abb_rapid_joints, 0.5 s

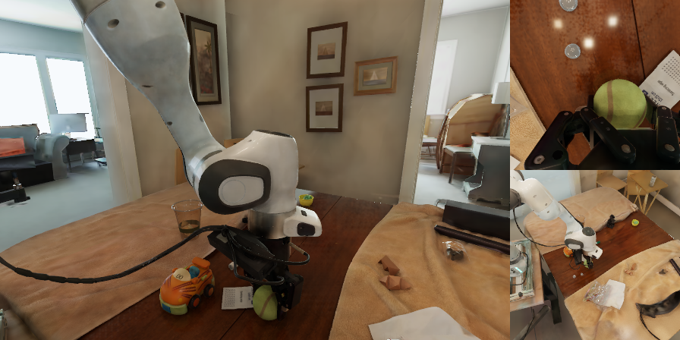R joints -6 21 -9 -134 5 154 -19, 486 -136 23, -3 1 -100, -1 100 1, 65. Camera 187 -438 419, 64 72 -26, 75 -67 -2
MoveAbsJ [-6.0,21.0,-9.1,-134.3,4.9,153.8,-18.8], vmax, fine, tool0;
g_MoveTo 64.7;

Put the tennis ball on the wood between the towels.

MoveAbsJ [-4.9,12.9,-10.6,-135.1,2.3,146.6,-17.0], vmax, fine, tool0;
g_MoveTo 24.0;
